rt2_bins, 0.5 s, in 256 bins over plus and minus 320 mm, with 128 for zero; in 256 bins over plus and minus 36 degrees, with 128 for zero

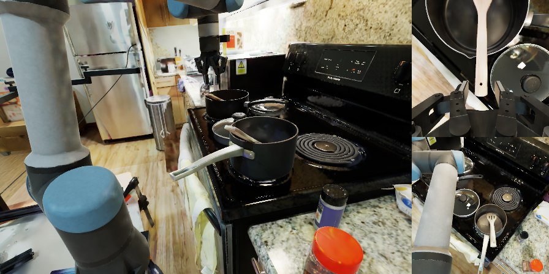R 343 477 254, 0 0 -100, 74 -68 0, 40. Camera 181 -315 404, 13 89 -44, 98 -18 -8

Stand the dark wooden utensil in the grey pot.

0 128 128 121 128 128 128 135
